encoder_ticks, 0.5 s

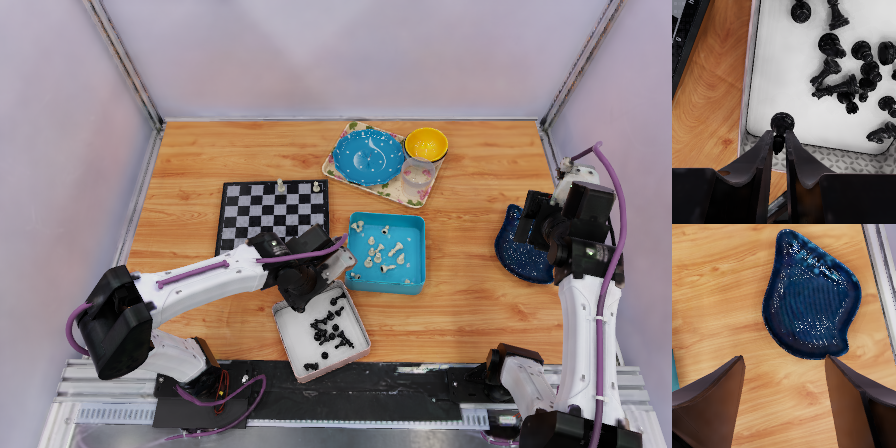R joints -15 52 56 -44 0 0, 254 -369 221, 73 -18 -65, -24 -97 0, 60. L joints -53 80 54 -48 0 2, 153 101 85, 16 -22 -96, -82 -57 0, 9. Camera -169 11 958, 51 2 -86, 2 -100 -2
1882,2643,2681,1546,2043,2048,60,1440,2961,2666,1500,2043,2067,9

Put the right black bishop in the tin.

1882,2643,2681,1546,2043,2048,60,1427,2980,2571,1639,2041,2054,0
